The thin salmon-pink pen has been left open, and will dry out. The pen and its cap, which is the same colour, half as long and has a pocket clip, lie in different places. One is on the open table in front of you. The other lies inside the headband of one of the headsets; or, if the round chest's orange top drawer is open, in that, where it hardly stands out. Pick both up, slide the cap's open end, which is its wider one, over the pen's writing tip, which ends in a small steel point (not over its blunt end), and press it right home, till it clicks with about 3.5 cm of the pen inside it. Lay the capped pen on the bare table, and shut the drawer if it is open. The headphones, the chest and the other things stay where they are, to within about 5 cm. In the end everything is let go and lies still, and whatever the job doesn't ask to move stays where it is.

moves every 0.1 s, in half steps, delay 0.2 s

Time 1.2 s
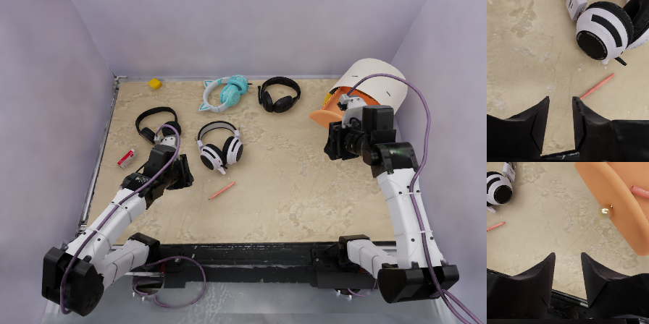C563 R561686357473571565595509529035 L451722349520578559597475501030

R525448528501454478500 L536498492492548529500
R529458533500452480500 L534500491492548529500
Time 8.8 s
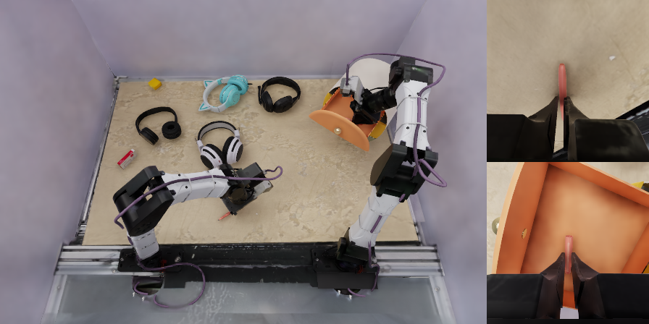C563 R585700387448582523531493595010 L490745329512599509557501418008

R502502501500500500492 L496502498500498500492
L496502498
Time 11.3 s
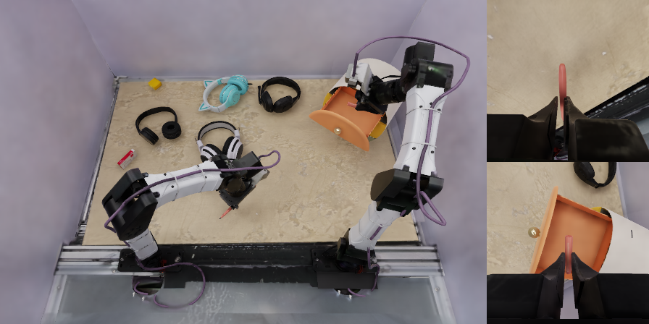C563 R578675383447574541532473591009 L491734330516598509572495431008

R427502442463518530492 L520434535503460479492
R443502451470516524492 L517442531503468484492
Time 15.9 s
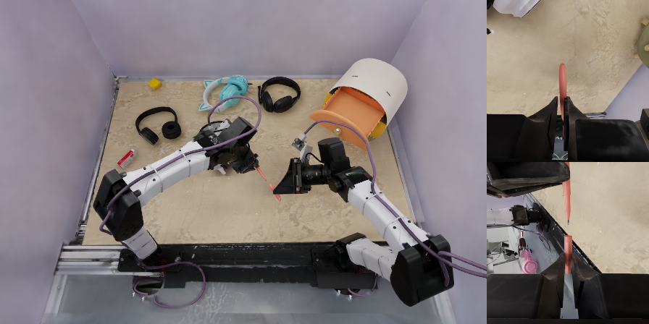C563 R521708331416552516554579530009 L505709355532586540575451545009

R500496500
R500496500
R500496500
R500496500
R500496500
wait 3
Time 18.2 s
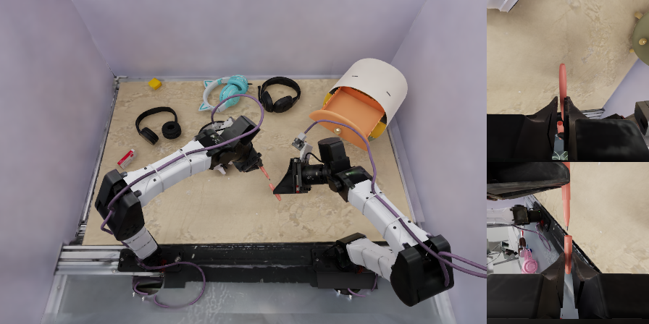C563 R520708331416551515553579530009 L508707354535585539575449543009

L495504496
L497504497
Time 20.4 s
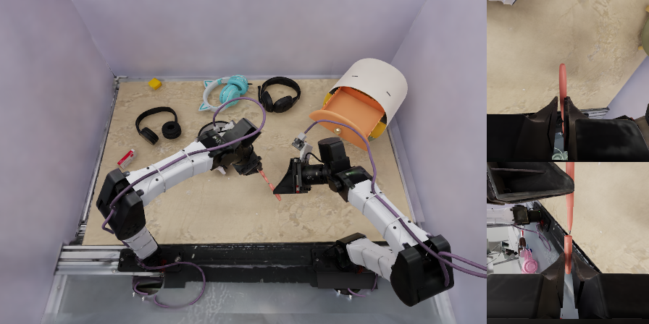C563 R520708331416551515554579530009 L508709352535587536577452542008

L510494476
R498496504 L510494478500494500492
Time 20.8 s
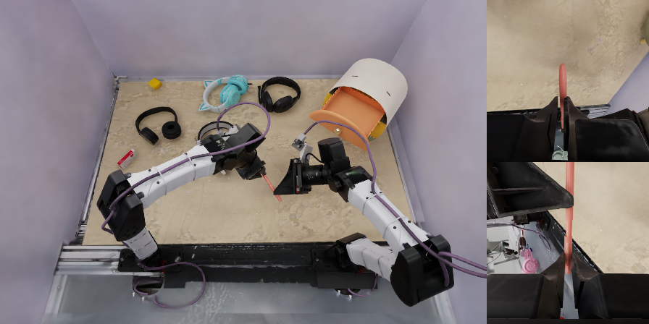C563 R521709330416552515554579529009 L510709348536587535577452542008

R493496512503502503492 L502496490498496499492
R489496515 L502496490
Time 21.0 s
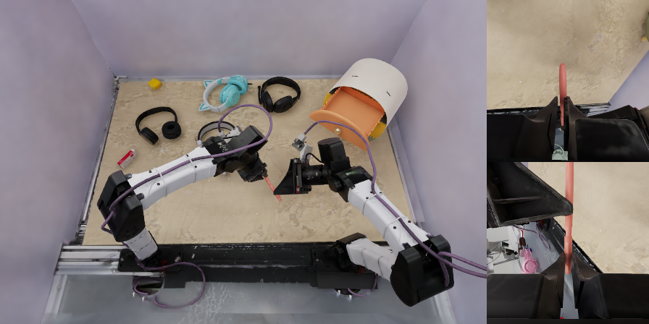C563 R521709331416552515554579529009 L511709347536587535577452542008

R487496519505504504492 L505498489496498498492
R484496521505506504492 L509498484495500496492
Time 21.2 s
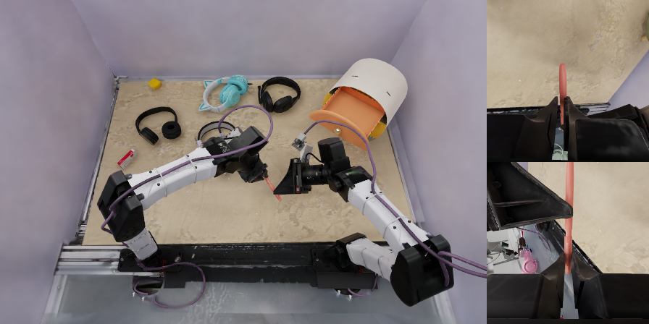C563 R521709331416552515554579530009 L512709346536587535577452542009

R484496521505506504492 L510500482495500496492
R483498523507506505492 L511500479495502496492
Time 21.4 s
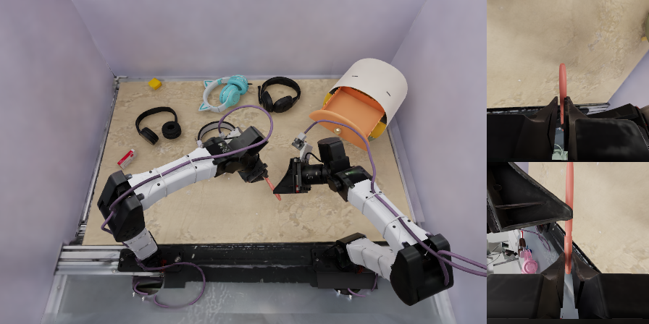C563 R520709331416552516554579529009 L512709346536587535576452543008

R484496521507506505492 L511500479495502496492
R485496520508504506492 L513500481495502496492
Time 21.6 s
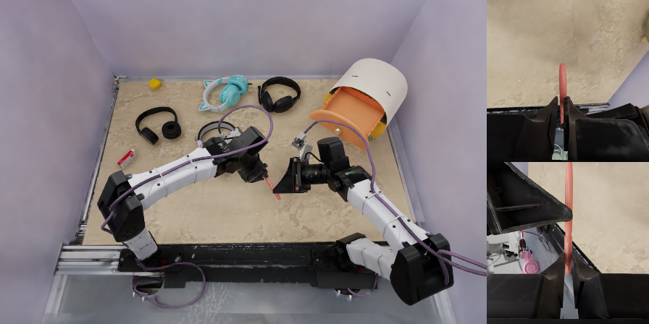C563 R520709332416552516555579529009 L512709346536587535576452543008

R487496519508504506492 L513500481495502496492
R489498515507502505492 L510500482495502498492
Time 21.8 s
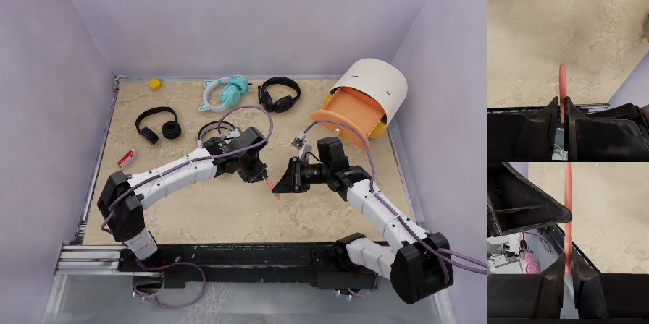C563 R520709332416552517555579528009 L512709346536587535576451543009

R489498515507502505492 L510500482495502498492
R489498515507502505492 L510500482495502498492
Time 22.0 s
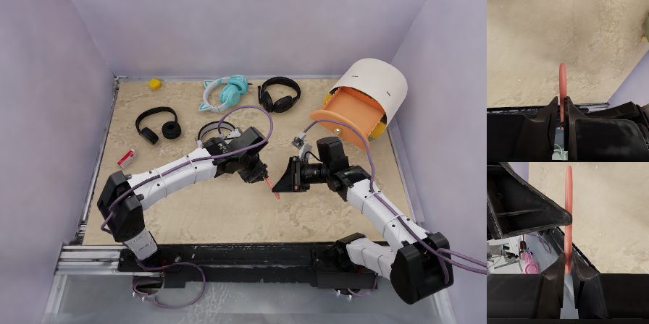C563 R520709332416552517555579528009 L512709346536587535576451543009

R489498515507502503492 L510500482495502498492
R490496513507502503492 L512500483495502496492
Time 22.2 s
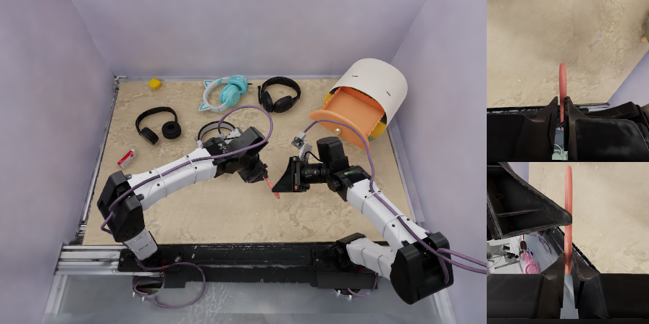C563 R520709333416552517555579528009 L512709346536587535576452543009

R494494515507502503492 L514498484495502496492
R495492515510502502492 L517496486496504494492
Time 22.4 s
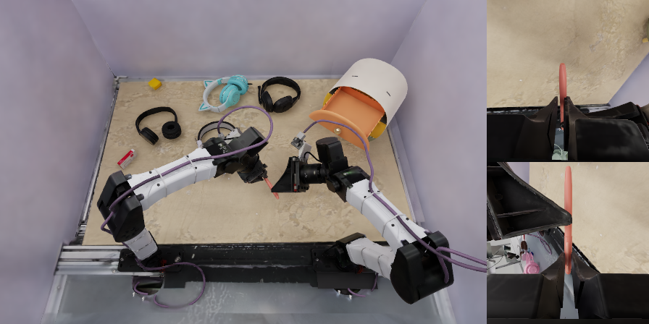C563 R519709332416551517554580527009 L511710346534587534577453544009

R495490515510502502492 L516494488497504492492
R495490515510502502492 L516494488497504492492
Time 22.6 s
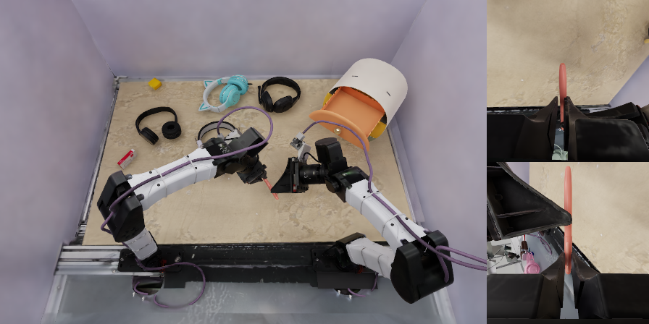C563 R519709332416551517554580527009 L511710346534588534577453544009

R497490516510502502492 L517494486497504492492
R497490516510502502492 L519492487497504492492
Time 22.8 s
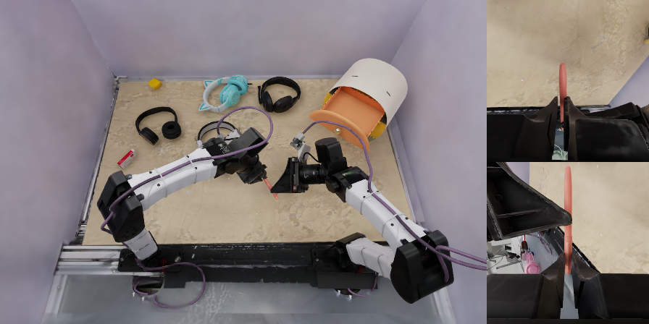C563 R519709332416551517554580527009 L511710346534588534576453544009

R497488516510502502492 L518492488497504492492
R497488516510502502492 L518492488497506492492
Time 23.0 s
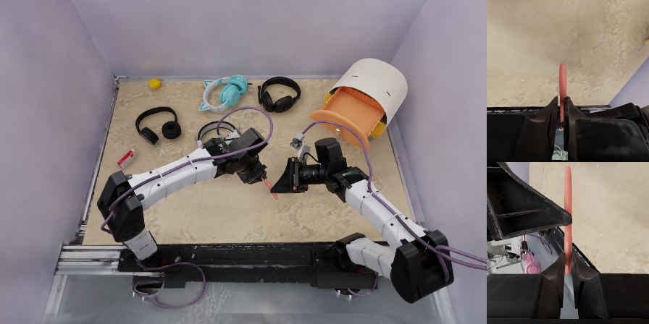C563 R519710332416551517554580527009 L510710346533588534576453545008

R500488511508502501492 L515490491498504495492
R504488506506500501492 L512490497
R505488504 L512490499
R507488499502500501492 L508488501499502497492
R510488493 L504488506500502500492
R510488493 L503488508
R510488493 L504488506
R508490492 L504490506
R508492492 L504492506
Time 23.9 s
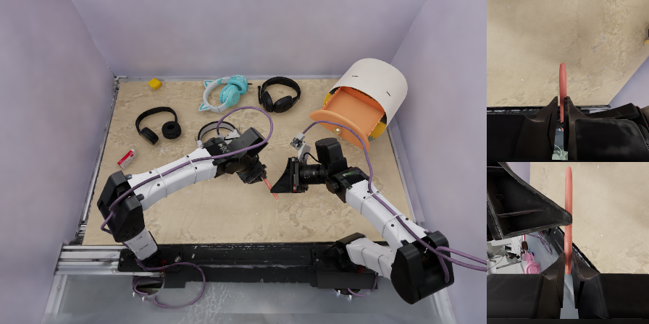C563 R519709332416551517554580527009 L510710346533588534576453545008

R508492492 L504492506
R508492492 L504492506
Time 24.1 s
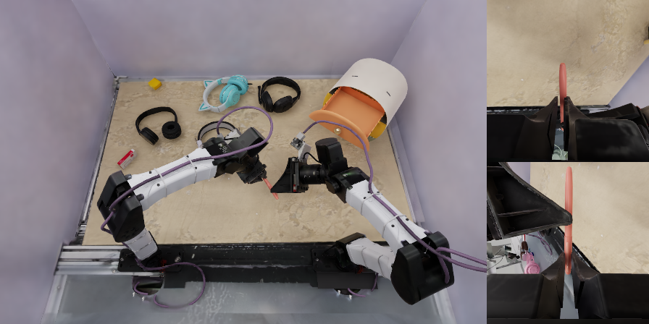C563 R519709332416551518554580527009 L511710346533588534576453545008

R508494492 L504494506
R506498492 L502498505
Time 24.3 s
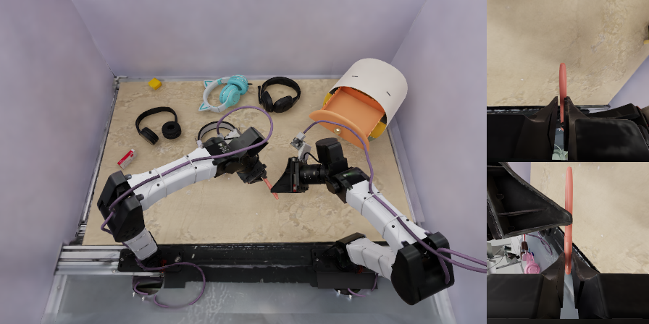C563 R519709332416550518554580528009 L511709346534588534576453545008

R504502491495496498492 L500502504
R501502492495496498492 L498500505
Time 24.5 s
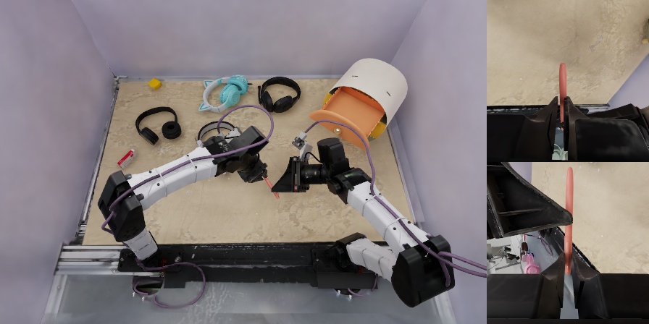C563 R519708332416550519554580528009 L511709346534588534576453544008

R501500494 L497498507
R500500496 L496498509
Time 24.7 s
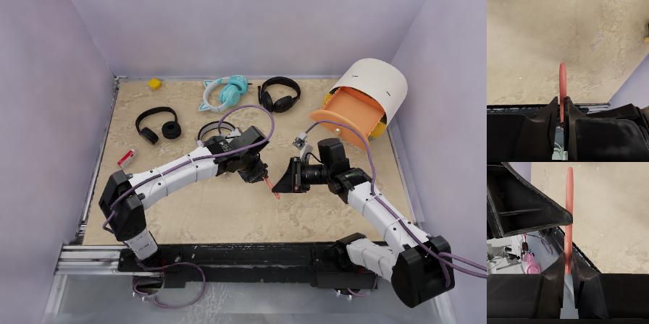C563 R520708332416551519554580527009 L512709346534588533577453544008

L494498508
L494500508
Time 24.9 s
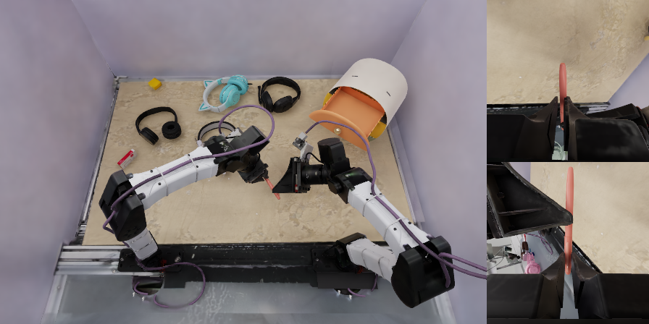C563 R520708332416551518554580527009 L512709345535588532577453544008

L494500508
L494500508
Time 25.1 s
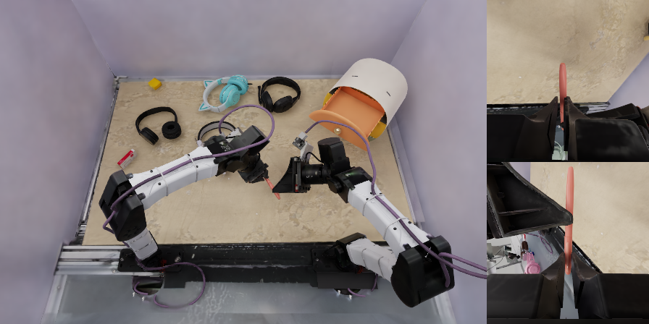C563 R520708332416551518554580527009 L512709345535588532577453544009

L495500507
L498500505
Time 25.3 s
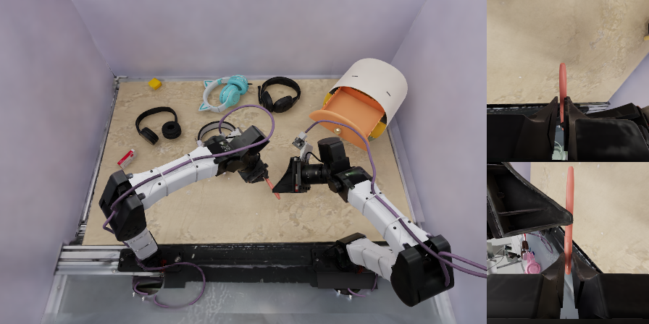C563 R520708332416551517554580527009 L512709345535588532577453544009

R499502502500500500518 L499500502
R498502504500500500518 L500500500
R498502504500500500516
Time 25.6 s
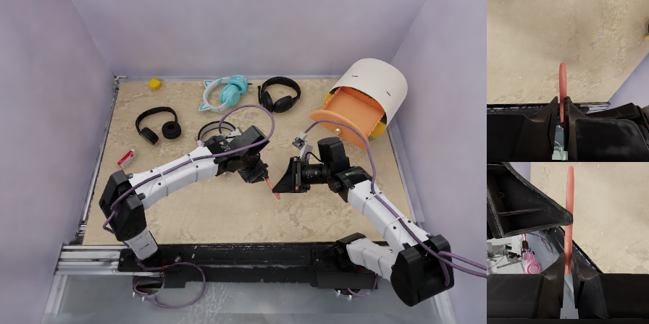C563 R520708332416551517554580527010 L512709345535588532577453544009

R500504504
R528492497
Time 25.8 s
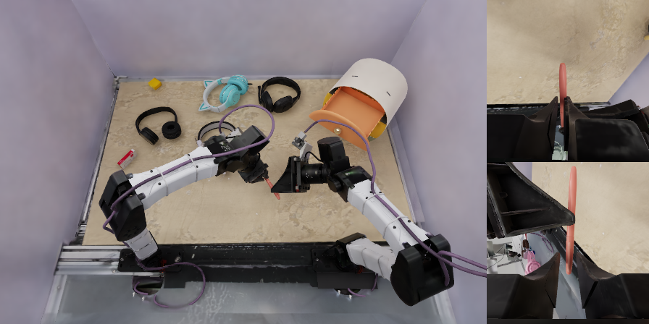C563 R519707332415550516553580528026 L512709345535588532577453544009

R553478493
R557476490
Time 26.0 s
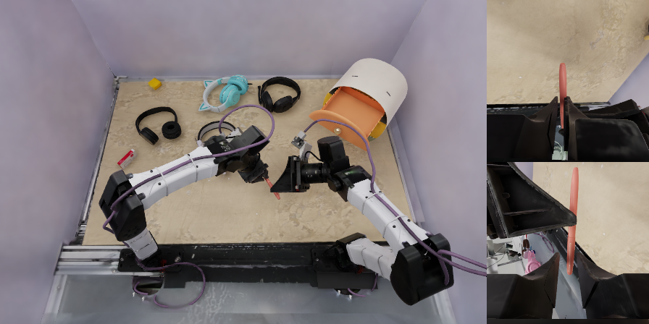C563 R519707332415550516552580529026 L512709345535588532577453544009

R561476485502512490500 L500524496499504513492
R558486477505518483500 L502550490495512522492
